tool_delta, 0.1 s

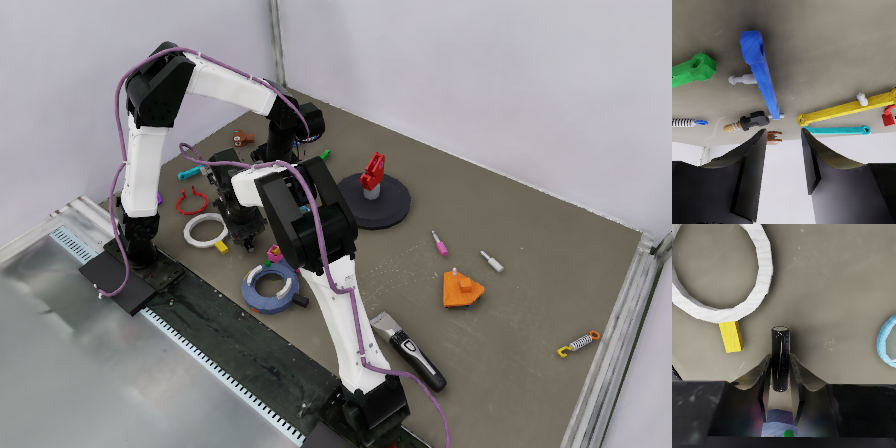R -210 749 661, -26 86 43, 85 -1 53, 18. L -175 718 867, -19 95 24, -78 0 -62, 36. Camera 776, 0 73 68, 100 1 0

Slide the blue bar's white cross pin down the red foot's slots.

R498500504500500501482 L500500500500500500501
